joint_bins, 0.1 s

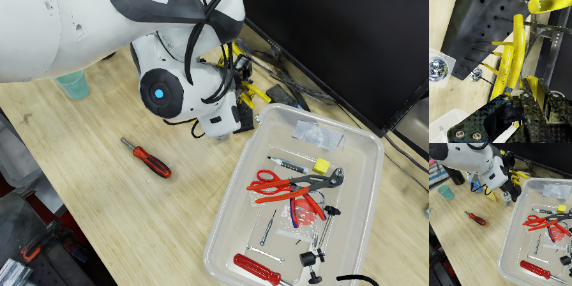R joints -2 26 9 -108 125 182 -42, 703 2 160, 69 9 -72, 71 11 70, 13. Camera 309 -282 813, 33 32 -89, 69 -72 0

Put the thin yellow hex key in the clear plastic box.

139 128 118 130 136 130 121 37
